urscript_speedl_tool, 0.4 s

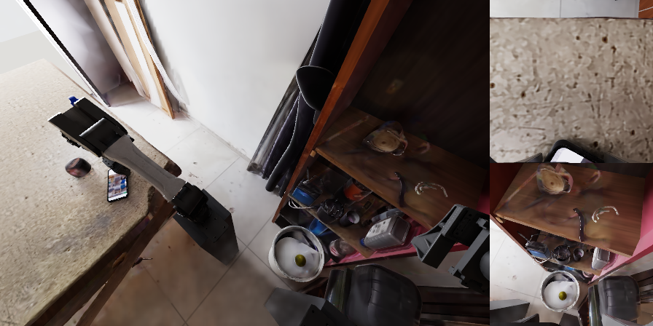R 346 366 39, 30 74 61, 89 1 -45, 74. L -540 714 412, 19 96 18, 78 -4 -62, 73. Camera 729, 0 85 53, 100 0 0

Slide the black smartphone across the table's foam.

speedl(in_tool([0.000, 0.000, 0.000, 0.00, 0.00, 0.00]), a=5) # right
rq_move(0) # right
speedl(in_tool([-0.108, 0.053, -0.025, 0.03, 0.04, -0.19]), a=5) # left
rq_move(2) # left
